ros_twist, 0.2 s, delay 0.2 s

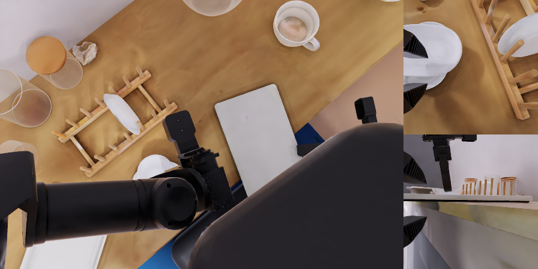R 84 -214 3, 60 80 -1, -1 -1 -100, 44. L 224 53 47, 25 21 -94, -29 -91 -28, 35. Camera 159 24 887, 12 -9 -99, -63 -78 0

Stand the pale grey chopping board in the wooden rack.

right_twist: {linear: {x: 0.004, y: 0.003, z: -0.001}, angular: {x: -0.02, y: 0.01, z: 0.00}}
right_gripper: {position: 0.000}
left_twist: {linear: {x: 0.000, y: -0.002, z: 0.000}, angular: {x: -0.01, y: -0.02, z: 0.00}}
left_gripper: {position: 0.000}
